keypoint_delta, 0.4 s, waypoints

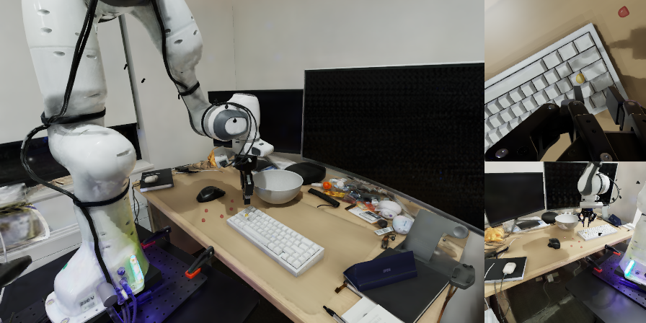R -1 408 754, -3 100 -1, -15 1 99, 31. Camera 503, -1 34 94, 100 4 0

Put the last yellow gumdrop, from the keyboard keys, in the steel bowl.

R494550489510501498507501507
